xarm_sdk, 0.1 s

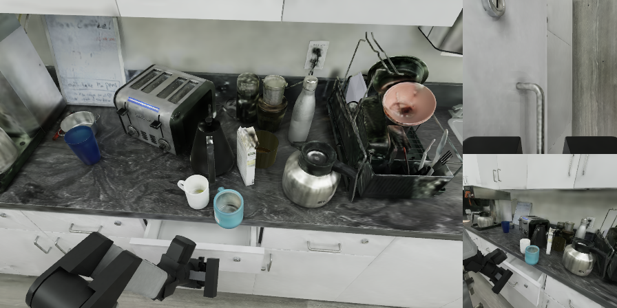R 269 -47 74, 46 -23 -85, -89 -14 -44, 6. Camera -2 -255 944, 65 16 -74, 24 -97 0
arm.set_servo_cartesian([269.4, -46.9, 74.1, -152.6, -15.9, -89.0])
arm.set_gripper_position(63)

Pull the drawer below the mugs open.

arm.set_servo_cartesian([221.6, -52.7, 71.8, -159.9, -18.0, -87.5])
arm.set_gripper_position(0)
